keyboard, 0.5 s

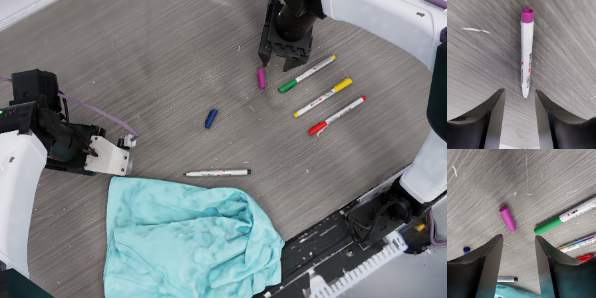R 104 698 313, -8 99 11, 98 10 -17, 38. L -304 719 140, -1 100 4, -17 4 -98, 35. Camera 759, 0 98 19, 100 0 0

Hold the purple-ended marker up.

R> a19 f1 w1 q6 l1 L> d1 f11 s3 k1
